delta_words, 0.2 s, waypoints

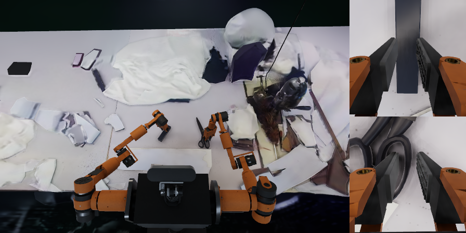R 221 1449 667, 0 100 0, 89 0 46, 21. L -115 1406 735, 9 98 16, 86 0 -51, 21. Camera 1472, -2 85 52, 100 2 0

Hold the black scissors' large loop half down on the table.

R down 5 tipaway 0 open 2 L right 0 tipaway 0 open 1
